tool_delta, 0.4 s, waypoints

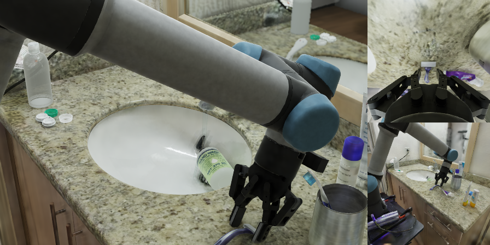R 111 605 706, -38 87 -32, 64 0 -77, 45. Camera 632, 0 49 87, 100 0 0

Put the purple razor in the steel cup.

R498500499500500500455
